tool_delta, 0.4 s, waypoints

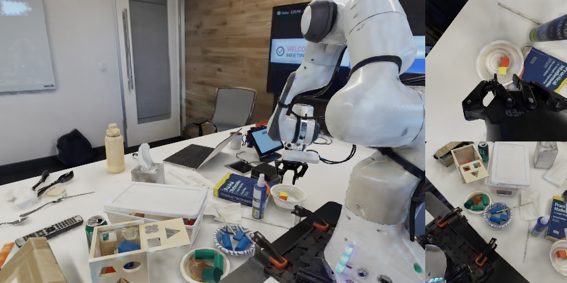R 344 527 1009, -4 100 6, -99 -4 10, 48. Camera 632, 1 33 94, 100 -3 0

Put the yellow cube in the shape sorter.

R493500570489495496499
